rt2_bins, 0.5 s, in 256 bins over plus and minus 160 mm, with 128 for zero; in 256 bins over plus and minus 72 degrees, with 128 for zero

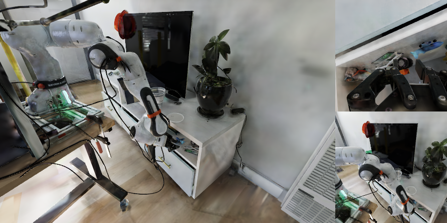R 358 -533 56, 70 -39 -60, 64 72 27, 39. Camera -329 -909 772, 72 47 -51, 54 -84 0

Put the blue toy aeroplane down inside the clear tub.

0 139 146 126 114 141 154 143
